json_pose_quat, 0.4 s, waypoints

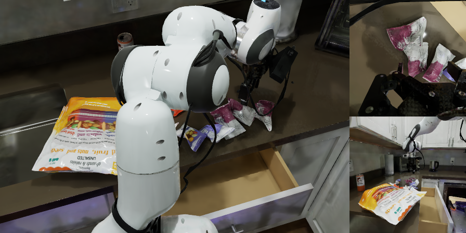R 534 -344 111, -1 -1 -100, -81 59 0, 86. Camera -316 -5 1047, 64 -7 -76, -12 -99 0
{"arm": {"position": [0.534, -0.344, 0.111], "rotation": [0.004, 0.453, -0.892, 0.003], "gripper": 0.086}}

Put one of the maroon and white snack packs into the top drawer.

{"arm": {"position": [0.546, -0.346, 0.101], "rotation": [0.004, 0.486, -0.874, -0.001], "gripper": 0.085}}
